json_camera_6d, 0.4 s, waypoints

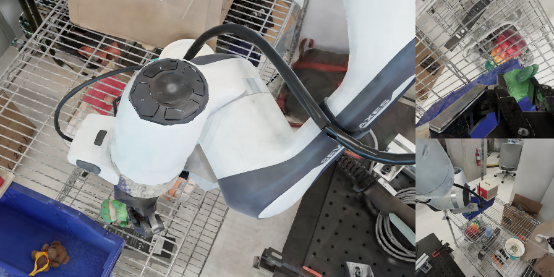R -123 109 705, -26 45 86, 48 83 -29, 29. Camera 848, 0 -46 -89
{"arm": {"position": [-0.123, 0.109, 0.705], "rotation": [0.840, -0.333, 0.429, 0.476, 0.831, -0.287], "gripper": 0.029}}

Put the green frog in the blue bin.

{"arm": {"position": [-0.201, 0.160, 0.687], "rotation": [0.543, -0.730, 0.415, 0.837, 0.508, -0.202], "gripper": 0.000}}
